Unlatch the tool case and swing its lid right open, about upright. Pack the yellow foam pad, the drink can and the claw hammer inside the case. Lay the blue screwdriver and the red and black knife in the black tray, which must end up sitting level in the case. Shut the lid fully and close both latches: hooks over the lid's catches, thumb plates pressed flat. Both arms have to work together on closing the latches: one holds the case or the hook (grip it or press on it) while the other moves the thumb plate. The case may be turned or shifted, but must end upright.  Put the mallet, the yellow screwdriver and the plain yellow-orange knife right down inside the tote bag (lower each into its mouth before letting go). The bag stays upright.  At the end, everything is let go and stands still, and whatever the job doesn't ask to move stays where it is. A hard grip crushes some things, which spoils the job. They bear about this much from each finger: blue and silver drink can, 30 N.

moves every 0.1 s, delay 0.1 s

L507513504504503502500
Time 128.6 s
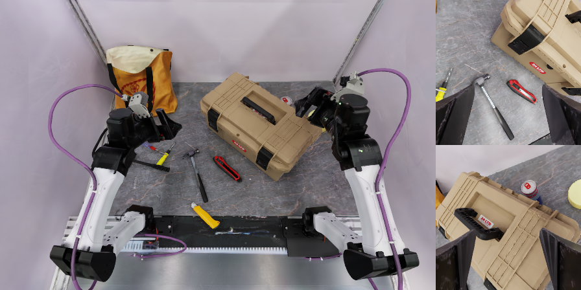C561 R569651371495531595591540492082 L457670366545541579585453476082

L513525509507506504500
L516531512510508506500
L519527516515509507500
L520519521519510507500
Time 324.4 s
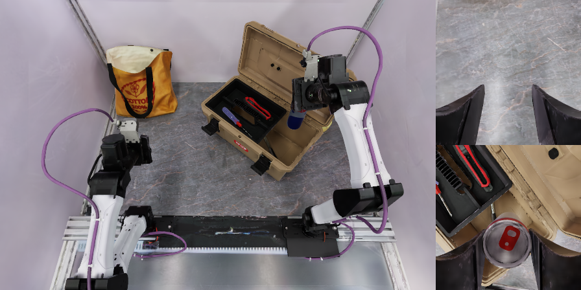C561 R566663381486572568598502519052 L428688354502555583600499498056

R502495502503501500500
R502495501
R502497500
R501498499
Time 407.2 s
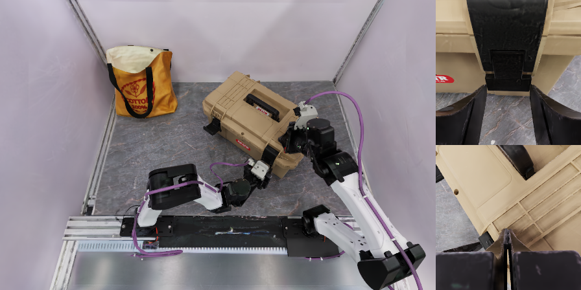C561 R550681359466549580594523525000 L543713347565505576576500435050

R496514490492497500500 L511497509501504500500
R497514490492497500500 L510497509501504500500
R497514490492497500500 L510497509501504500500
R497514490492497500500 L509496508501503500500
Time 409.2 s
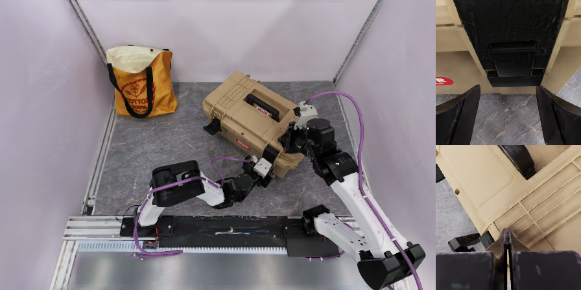C561 R550681359466549580594524525000 L543719350566511574574507433067

R497514490492497500500 L506478495501500490500
R497514490492497500500 L504480496501500491500
R496500488492497500500 L491482488500500493500
R494486485492497500500 L477484481499500495500
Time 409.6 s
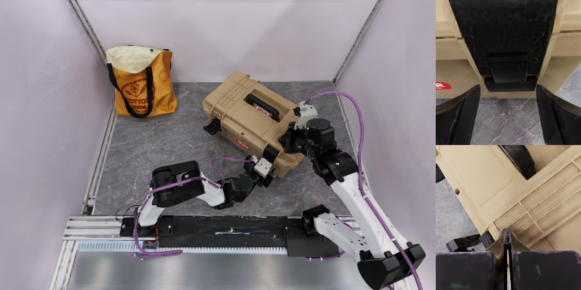C561 R550681359466549580594524525000 L545716350567508574574504433067

R494481485492497500500 L471488480498499496500
R486473495495498501500 L462490488497499498500
R479464509499501502500 L457494498496498499500
R470453521504502504500 L449499504495498501500
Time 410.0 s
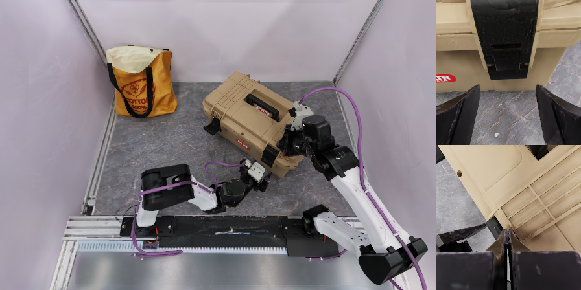C561 R547683353464563569593525526000 L539711343569505572572501431067

R465440536511504506500 L447500510495498501505
R477439536517506508500 L462504510495499502505
R478438538519507509500 L463509510495500504500
R475436541519507509500 L462513509494501506500
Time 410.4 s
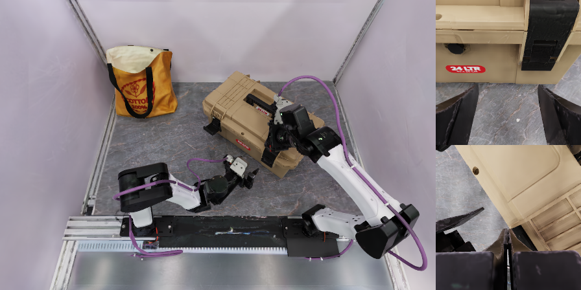C561 R538684356464573559593525526000 L526706346568504574574498432071

R477438540519506509500 L466517506494501506500
R483443535520506509500 L476515504495501505500
R483447536519507509500 L475516504495502505500
R474443542520506510500 L464521507494502507500
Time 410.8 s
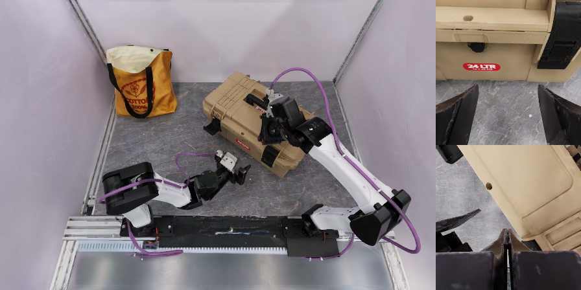C561 R532681360466573559594525524000 L519705349568505573573496432071

R474443541519505510500 L465519508495500507500
R470444545519505511500 L463514510495500505500
R468444547519506511500 L465516509495502506508
R473441543521506512500 L468522506494502507508
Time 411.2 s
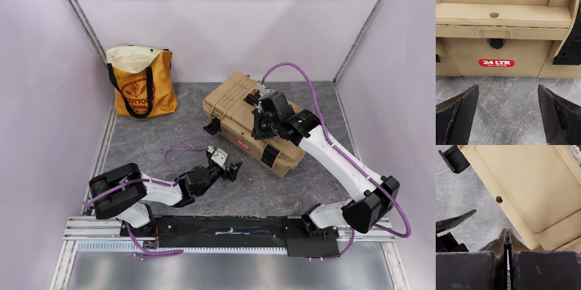C561 R525680366467574558594524524000 L509705353568507573573496432073

R468444545520505512500 L464521510494501507506
R468446546519506512500 L465521508494503507500
R472442544520506512500 L471524505494503508500
R467446546520505512500 L468523511494502508500
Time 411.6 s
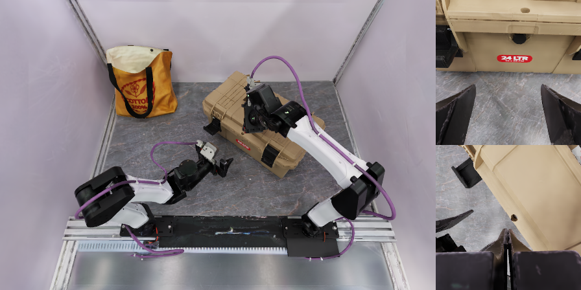C561 R516680373467574558594524523000 L499704359566509575575495434079

R467450545519505512500 L472524514494504508500
R472447542520505512500 L476525510494503508500
R468449545519506512500 L472524514495502508500
R467453545520506512500 L481522514495504508500
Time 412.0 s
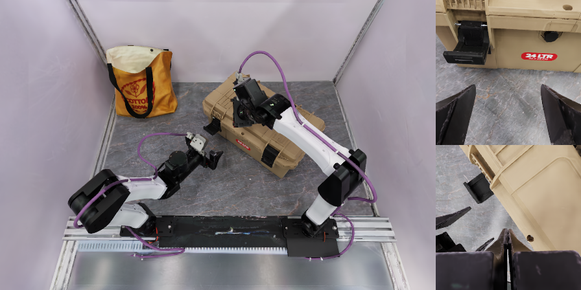C561 R510682377468575557595523523000 L492706365565512575576496435079

R472448542520506513500 L485520510496504507500
R473453540520505513500 L487518516496503506500
R475452540520505513500 L494516515496504506500
R472448542521505514500 L494513519496503505500
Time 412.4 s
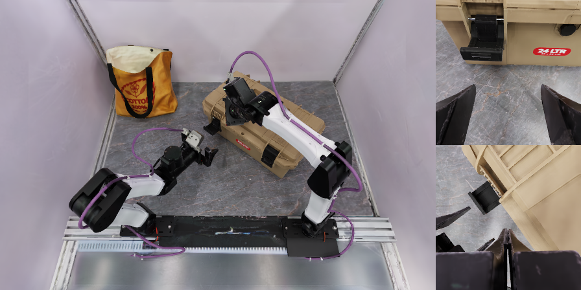C561 R505685381469576557595522523000 L488708369566515574575497434079

R475444540521505515500 L494512514497501504500
R481443535521505514500 L497513505496502504500
R485445533521505514500 L498514505496502504500
R484446534521505515500 L498512509497501504500
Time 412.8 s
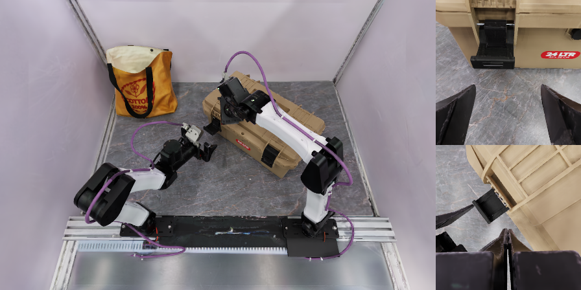C561 R501687383469576557595522522000 L488708373567516573574497433079

R483450534521505515500 L497512513497500504500
R483453533520505514500 L496513512496500504500
R484456532520505513500 L496512510496500504500
R485459531519505512500 L496512510497500504500
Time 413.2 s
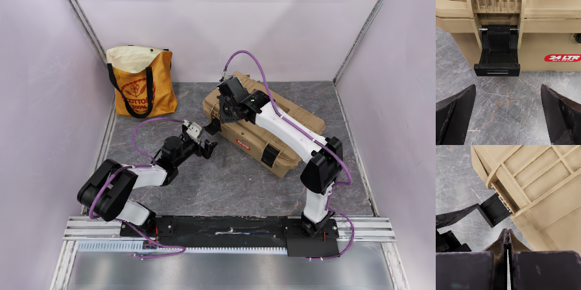C561 R500687385468574558595524522000 L488708377567516573574498433079

R485461531518505512500 L496513509496500504500
R486460531518505512500 L496515508496500504500
R487457530518505512500 L495514505496500504500
R489455529518504512500 L496513503496500504500
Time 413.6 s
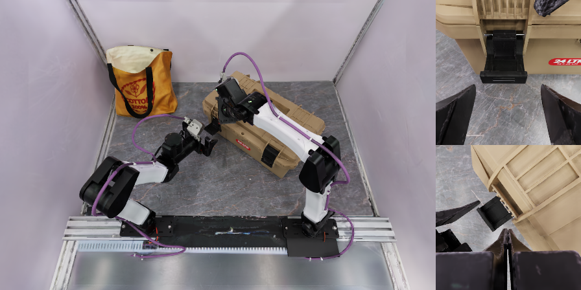C561 R498689386468575558595523522000 L488707380567517573574498433079

R489453529519504512500 L496514501496500503500
R489453529519504512500 L496514501496499503500
R489453528518504512500 L495513501497499503500
R490454527517504512500 L495513501497499503500
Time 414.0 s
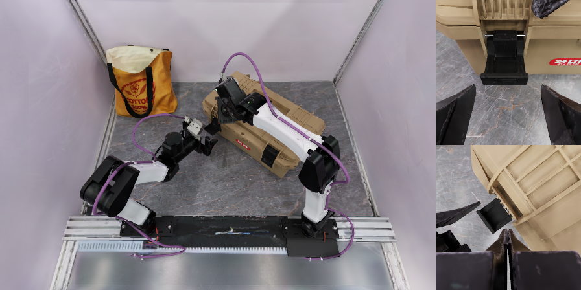C561 R498689387468573560595524522000 L488708380567517572574499432079

R491457523516503511500 L495512501497499503500
R491460519514502510500 L496509500497500502500
R493466515511501509500 L498506499
R495472509508500507500 L500503499
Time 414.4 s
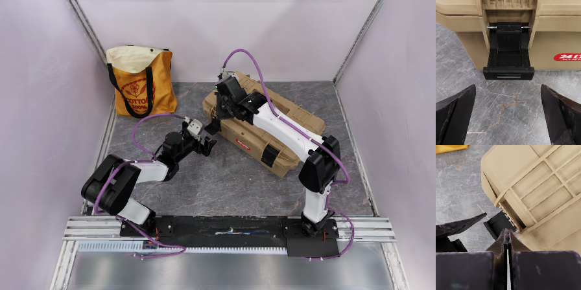C561 R496684391466567567594526522000 L487710380566520573574499433079

R497480505506500505500
R498489502503500503500
hold
R500506500
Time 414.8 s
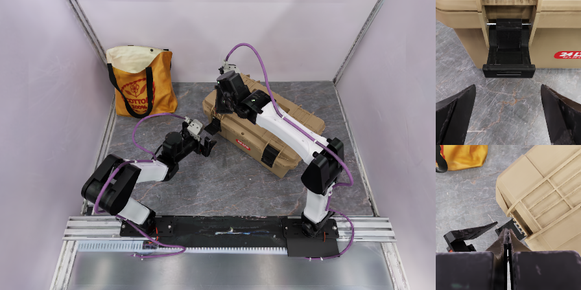C561 R495676393463559572592530524000 L487711380566521572574498433079

R500508499
R500508499
R500508499
R500507499
R500507499
R500507499
R500507499
R500507499
R500507499 L506501507500499500500
R500507499 L512503514
R500507499 L516504519501498500500
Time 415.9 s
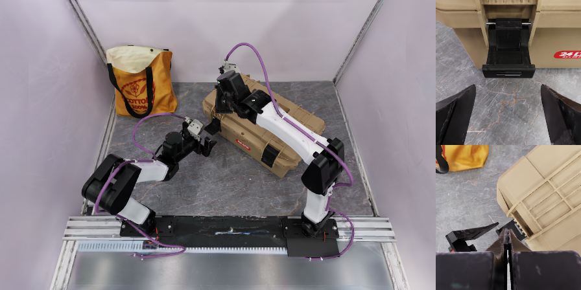C561 R495676393462559572592530524000 L487712381566522572574498433079

R500507499 L516501520502497499500
R500506499 L514496515503497498500
R500505499 L511492514504497498500
R500504499 L509490513504498498500
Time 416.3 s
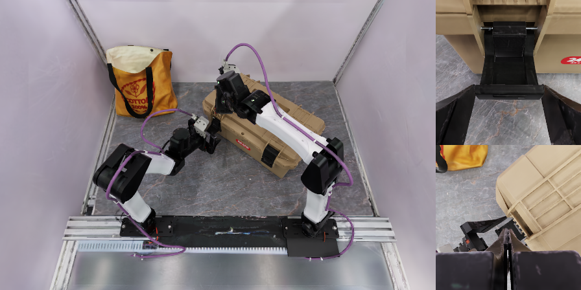C561 R495677393463560571593530523000 L492715386565524572574498433079

R500502499 L509491512503498498500
L507492509503498498500
L507493508502498498500
L507494508502498498500
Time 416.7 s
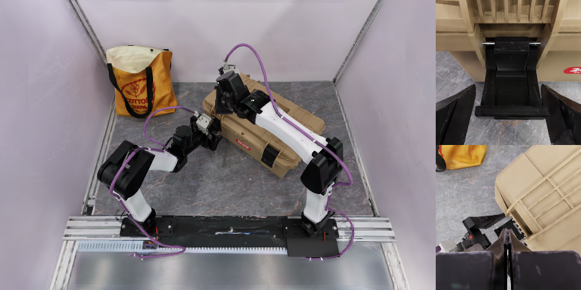C561 R495677393463560571593530523000 L493715388565524572575499433079

L509494510502498498500
L508495508502498498500
L506495505
L503494503502499498500
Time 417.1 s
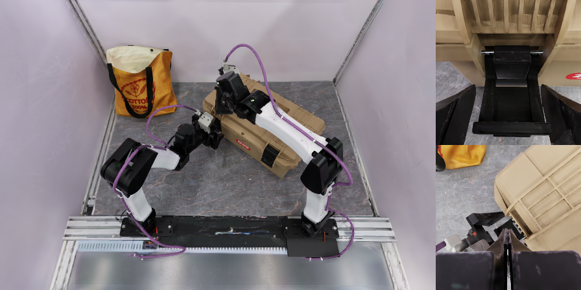C561 R495678393463560571593529523000 L495715390565524572575499434079

L502492503502499498500
L503492502502499498500
L502492502502499498500
L502494501
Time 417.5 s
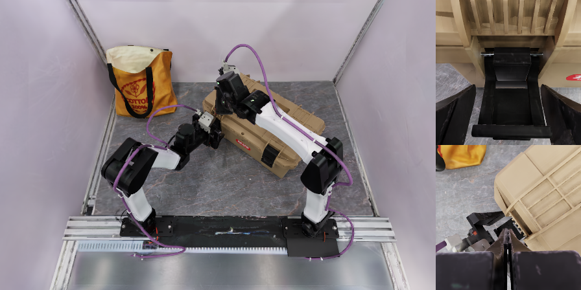C561 R495678393463560571593529523000 L495715391565523573575499434079

L501496501
L500497501
hold
hold
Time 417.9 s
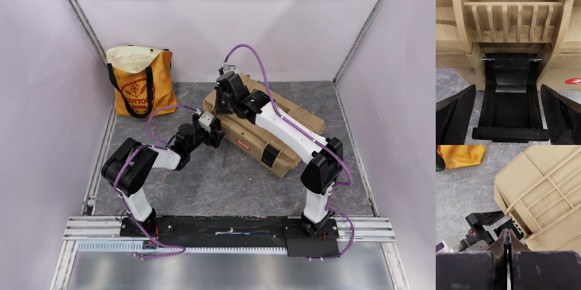C561 R495678393463560571593529523000 L496714391564521574575499434079

hold
hold
L500500500500500500494
L500500500500500500494
L500500500500500500488
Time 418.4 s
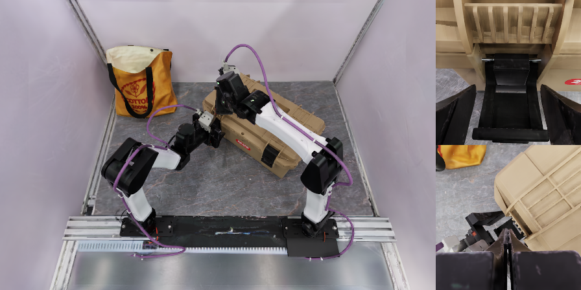C561 R495678392463560571593529523000 L496714391564521574575499434076

L500500500500500500488
L500500500500500500488
L500500500500500500488
L500500500500500500488
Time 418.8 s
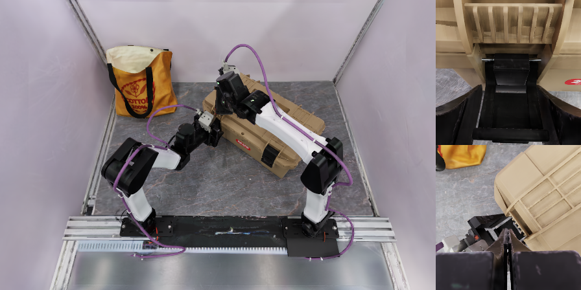C561 R495678392463560571593529523000 L496714391564521574575499434059

L500500500500500500488
L499500500500500500488
L499500501500499500492
L499500500500499500494
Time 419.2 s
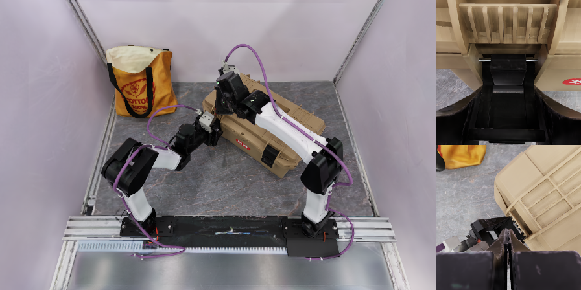C561 R495678392463560571593529523000 L496714391565521573575499434050

L499500500500500500494
L496498494500500500504
L493495487
L490491482
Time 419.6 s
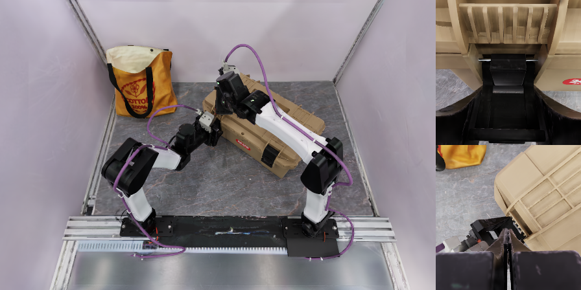C561 R495678392463560571593529523000 L496714391565521573575499434050

L486487478
L485482479
L488479481
L491475484
